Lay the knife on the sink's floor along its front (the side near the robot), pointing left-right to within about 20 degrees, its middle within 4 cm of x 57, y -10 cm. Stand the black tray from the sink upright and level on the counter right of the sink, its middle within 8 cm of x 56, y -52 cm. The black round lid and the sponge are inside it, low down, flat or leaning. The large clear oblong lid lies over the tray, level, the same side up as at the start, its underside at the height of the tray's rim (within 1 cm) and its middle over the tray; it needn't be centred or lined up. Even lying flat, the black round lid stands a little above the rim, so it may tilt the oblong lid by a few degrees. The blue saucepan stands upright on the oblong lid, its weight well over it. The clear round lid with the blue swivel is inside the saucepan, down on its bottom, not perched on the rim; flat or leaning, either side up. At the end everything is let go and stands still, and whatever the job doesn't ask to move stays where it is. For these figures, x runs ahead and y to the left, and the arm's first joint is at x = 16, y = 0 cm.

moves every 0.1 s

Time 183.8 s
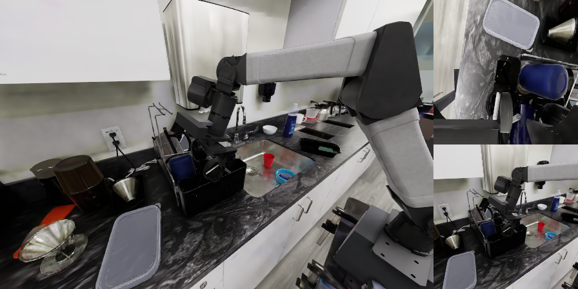C527 R498564343466594494435481573074

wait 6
R499498500
R498497500
R498495500
R496493500
R497497500
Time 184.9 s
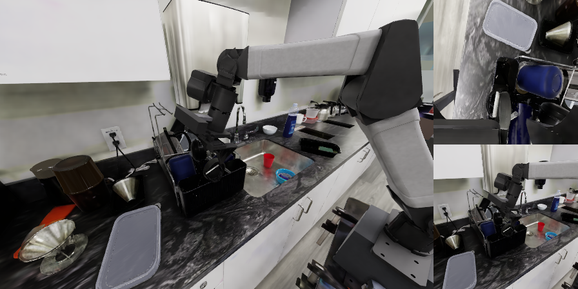C527 R497560343465593494435480573074

R496501500
R499508500
R499510500
R499513500
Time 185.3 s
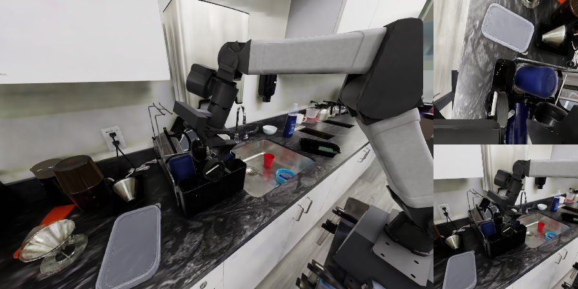C527 R497558343464593495435479573074

R499513500498501498500
R500513500498501498500
R500513500498501497500
R500513500498501497460
R500513501499501498460
R500510501499501498463
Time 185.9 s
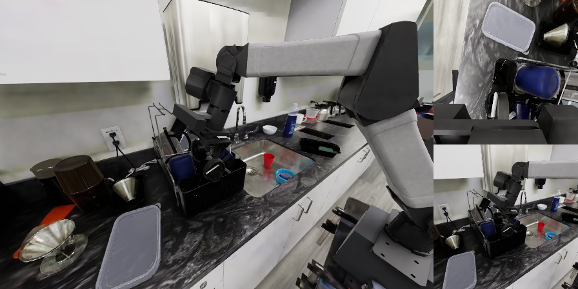C527 R497559343464593495435479573027

R501507500499501498484
R502506500499500498505
R502505500
hold
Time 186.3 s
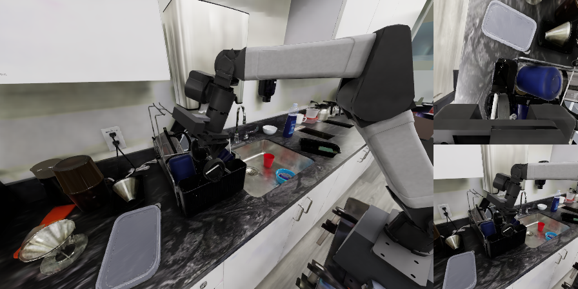C527 R497561343465594494435481573022

hold
R501501500
R502502499
R502504499
R501505498
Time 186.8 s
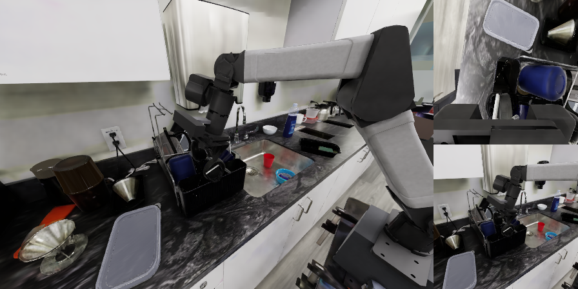C527 R497563342467594493435482574022

R500502498
R500501497
R500497497
R500497496
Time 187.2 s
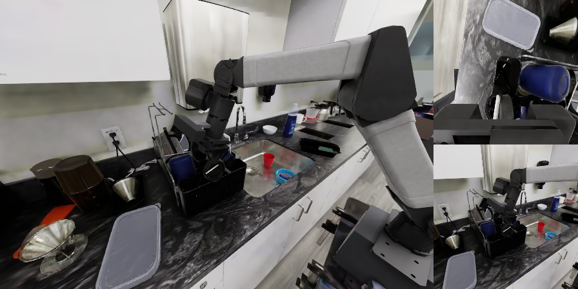C527 R497565343467594494435482574022

R501497496
R501496496
R501496496
R501496496
R501496496
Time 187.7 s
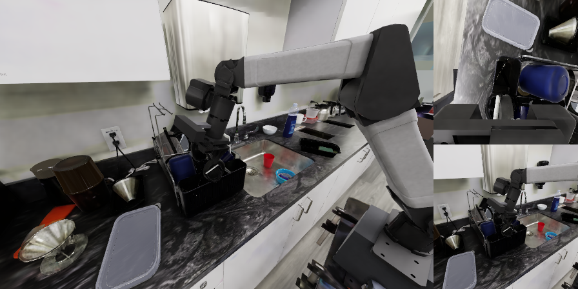C527 R497565343466594494435481573022

R501496496
R501496496
R500497497
R500497498
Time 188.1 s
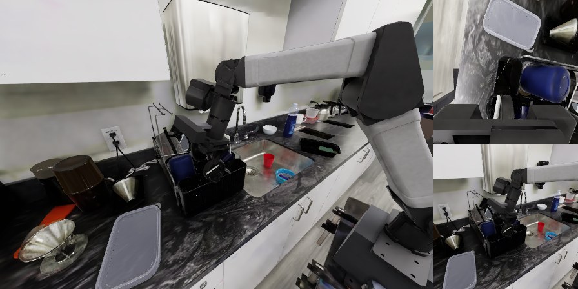C527 R497565342467594494435481573022

R500497499
R499497500
R499497500
R499497500
R499497500
R499497500
R499497500
R499497500
R499497500
R499497500
R499497500
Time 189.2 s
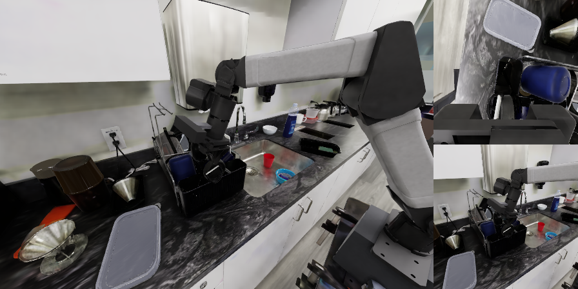C527 R498565341467594494435481573022

R499497500
R499497501
R499497501
R499498501
R499498501
R499498501500500501532
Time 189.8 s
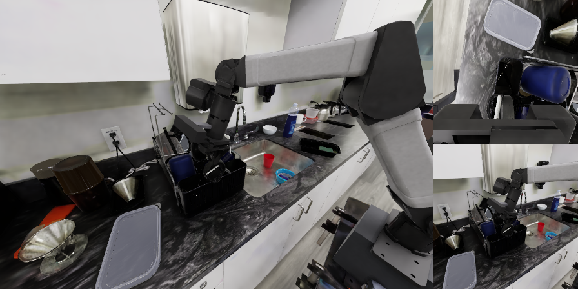C527 R497565341466594494435481573028

R499498501500500501532
R499498501500500500519
hold
R499499502
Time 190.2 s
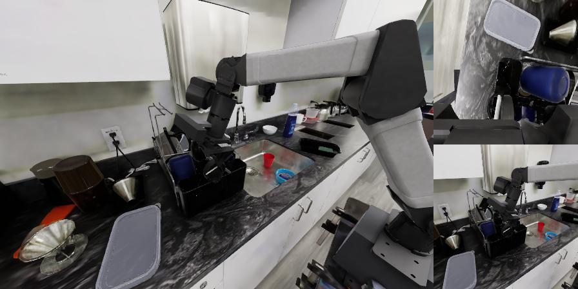C527 R497564341466594494435481573054

R499501502
R500503501
R500503501
R500503500
R500503500
R500503501
R500503501
R500503500
